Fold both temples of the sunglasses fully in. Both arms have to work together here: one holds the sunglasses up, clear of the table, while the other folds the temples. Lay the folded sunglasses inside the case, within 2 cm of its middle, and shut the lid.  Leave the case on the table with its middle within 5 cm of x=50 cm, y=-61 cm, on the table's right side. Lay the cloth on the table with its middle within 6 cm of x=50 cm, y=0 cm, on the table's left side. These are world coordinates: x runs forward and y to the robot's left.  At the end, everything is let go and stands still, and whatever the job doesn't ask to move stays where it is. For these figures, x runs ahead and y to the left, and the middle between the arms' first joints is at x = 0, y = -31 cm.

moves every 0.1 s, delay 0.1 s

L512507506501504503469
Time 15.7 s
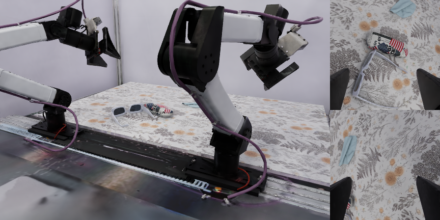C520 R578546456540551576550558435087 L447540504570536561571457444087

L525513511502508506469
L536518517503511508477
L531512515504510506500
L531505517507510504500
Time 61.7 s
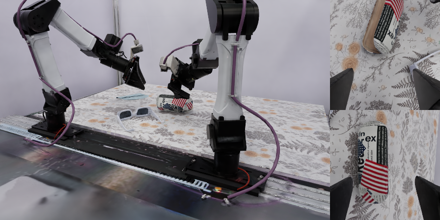C520 R508569501440548564518430570084 L478567516589544506505505400077

R499481487493506515500 L473509476497477507500
R500477488496508517500 L472504475499476506500
R501480486497509518500 L471504476499474506500
R502486486497508517500 L472510477498475506500
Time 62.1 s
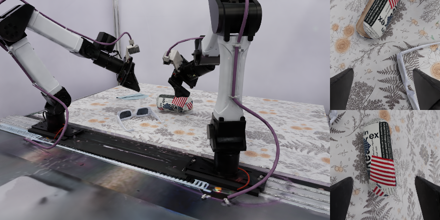C520 R510567498441547565532440573084 L472566506585548522521508402077

R503485488498509518500 L470510476498474507500
R503481490500510519500 L467511479499470507500
R502480491501509517500 L468513482499472508500
R503478490501511519500 L473513494499477507500
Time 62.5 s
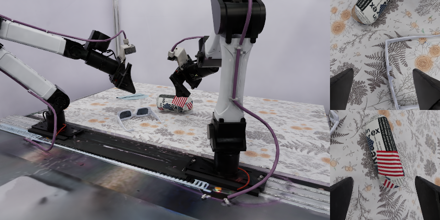C520 R512566495442543569549450572084 L467564493580550535534510407077

R505476491501513520500 L477514510498480506500
R509477489500516521500 L482514516498484505500
R511477489500518522500 L488510511499490503500
R512477490500518523500 L492508509499492502500
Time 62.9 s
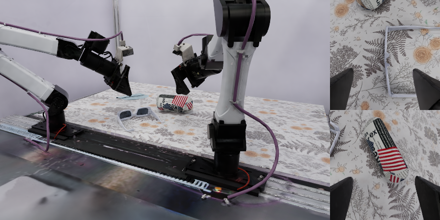C520 R514562492446536576566462565084 L463566491573553544545512411077

R512478490500519523500 L493507508500494502500
R512479491500518522500 L494506506500495501500
R510480492500516520500 L496506504500497501500
R509482493501513517500 L499503501
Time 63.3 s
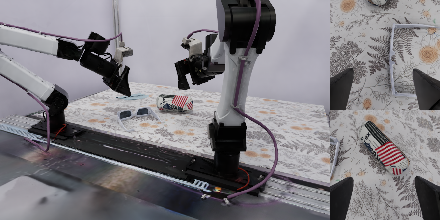C520 R518557489454529584582478553084 L461567493570554547549512414077

R506486496501509512500
R506489496501508511500 L501498500
R505490495501508510500 L502498499
R506489494501509511500 L502498499
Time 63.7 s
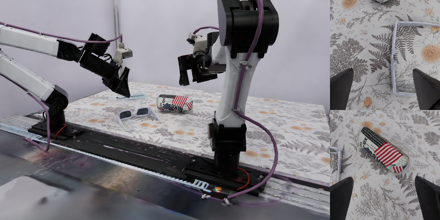C520 R520554488459526587589489544084 L460568493569554548550512414077

R507488493502509511500 L502498499
R505489495502507509500 L502498499
R504493496502505506500 L502498499
R502495498502503503500 L502498500
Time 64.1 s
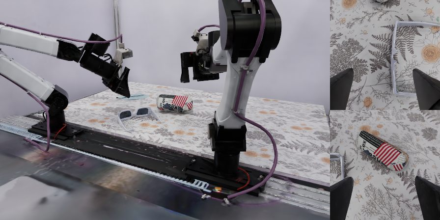C520 R522552486464524590593497537084 L460568493569554548550512414077

R501496498502502502500 L501498500
R500496498 L501498500
R500496498 L502498499
R499496499 L501498500
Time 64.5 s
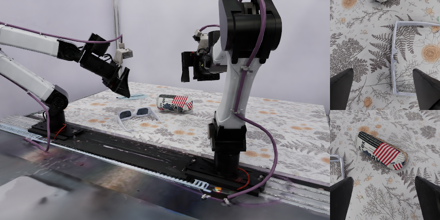C520 R522552486466524591594500535084 L460568493569555548550512414077

R499495500 L501498500
R499496501 L501498500
R499497501 L502498499
R499498501 L501498500
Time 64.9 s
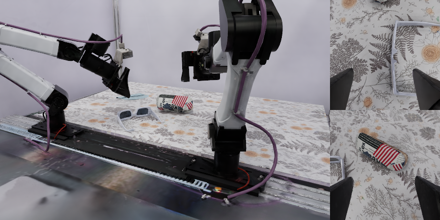C520 R522551486466522591594499535084 L460568493569555548550512414077

L501498500
L501498500
hold
hold
L504512499500498500460
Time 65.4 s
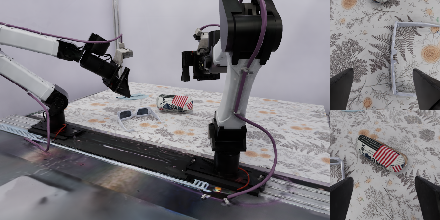C520 R522551486466521592594499535084 L460568493569554548550512414077

L508523497500496500460
L507526497500496500466
L504530499499495501494
L502525502500494500500
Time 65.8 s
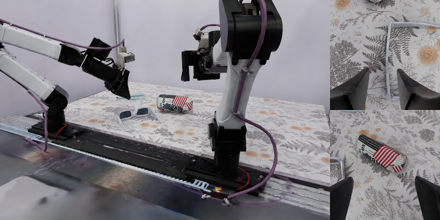C520 R522551486466521592594499535084 L463573492569555548550513414035

L502517503500494498500
L501516502500495498500
L500516502500496498500
L498517502500496499500
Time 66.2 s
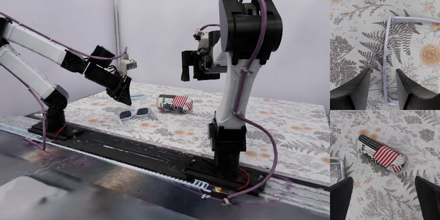C520 R522551486466521592594499535084 L464578492568554550552512415033

L497514501
L498512501
L498511501
L497515501
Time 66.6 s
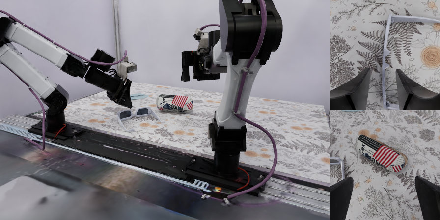C520 R522551486466521592594499535084 L464580492568553550553512416033

L495517500
L496515500
L496511500
L496508501
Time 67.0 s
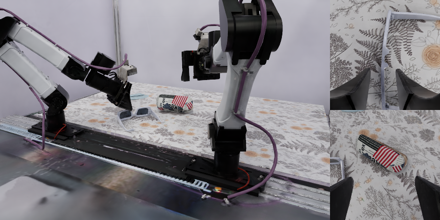C520 R522551486466521592594499535084 L464583492568554550553512416033

L496507500
L495508500
L494508500
L494508500
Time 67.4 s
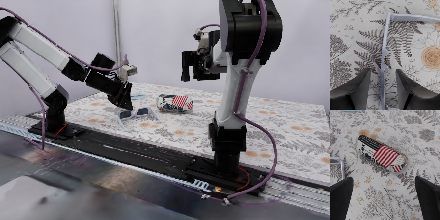C520 R522551486466521592594499535084 L464583492568553551554512416033

L496505500
L498503500
hold
hold
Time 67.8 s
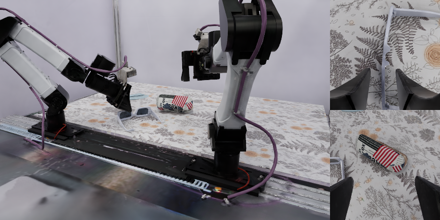C520 R522551486466522592594499535084 L463585492567554552555512417033

hold
hold
R500500500500500500460 L500501500500501501467
R500500500500500500460 L500502500500501501467
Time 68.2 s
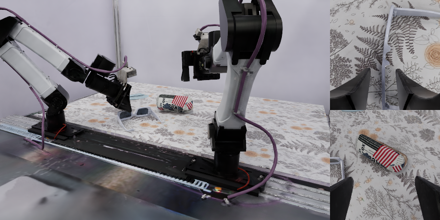C520 R522551486466522592594499535078 L463585492566554552555512417028

R500500500500500500460 L500502500500501501478
R500500500500500500460
R500500507500498500460 L499487500499501500500
R500499514500497500475 L499473500
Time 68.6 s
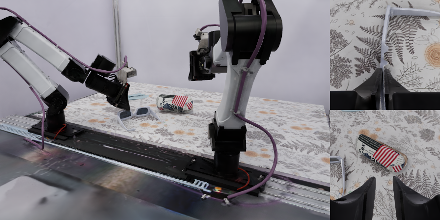C520 R522551486466522592594499535013 L463585492566554552555512417004

R500498521501496500500 L500461499493501496497
R500488526504496500500 L503451499488501492497
R500480528507495499500 L503451499481500489497
R500477529508495499500 L501456496477501488497
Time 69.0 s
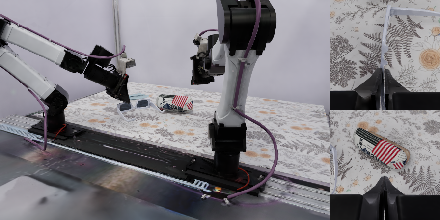C520 R522557491465528589593502536000 L463575493569553550556505417004

R500478522508495499500 L504461494474503488497
R501480514507497499500 L507462493473505487497
R501481507507497499500 L517466499473507486497
R501481505507498499500 L526470504473509486497
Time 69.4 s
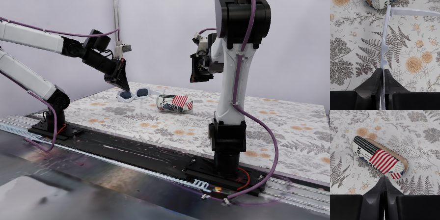C520 R522556496462527589592502539000 L463565496573554542559481421004

R501481505507498499500 L535478511474511486497
R501481505507498499500 L540480515477512485497
R501483505506499499500 L539478514482511484497
R500487503505499500500 L541470518486511482497
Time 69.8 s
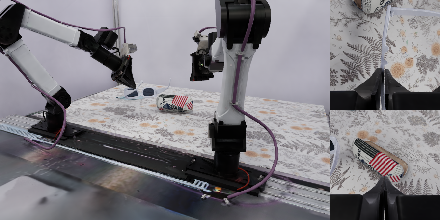C520 R522553496461525589592501540000 L470567501576560524556457429004

R500493501 L542466520488510481497
R500498499 L540468523489510482497
L529472516493508485497
L524473512494507486497
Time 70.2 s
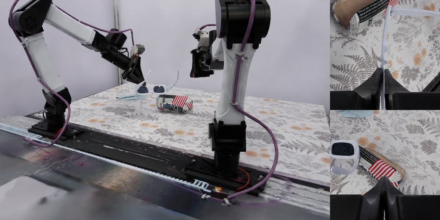C520 R522551497461521589591499541000 L479566508583555512548441435004

R500502498 L522472510495507487497
R500502498 L522473512495506488497
R500502498 L519476513496505489497
R500502498 L516478510497505490497
